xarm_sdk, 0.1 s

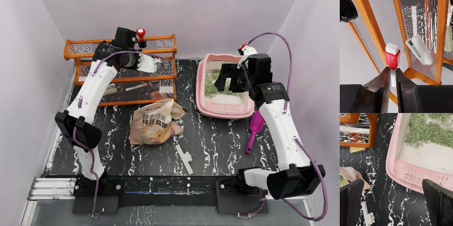R 341 -221 300, 77 27 -58, 18 -96 -21, 87. L 457 189 318, 68 -6 -73, -72 17 -67, 9. Camera -181 8 963, 50 0 -86, 0 -100 0
right.set_servo_cartesian([341.2, -220.7, 300.0, -159.6, -52.0, -5.9])
right.set_gripper_position(850)
left.set_servo_cartesian([457.0, 188.6, 318.0, -137.4, 4.3, -99.7])
left.set_gripper_position(87)

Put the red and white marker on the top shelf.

right.set_servo_cartesian([341.3, -220.7, 300.3, -159.7, -52.1, -5.8])
left.set_servo_cartesian([519.4, 215.5, 339.1, -130.4, 2.4, -95.2])
left.set_gripper_position(0)
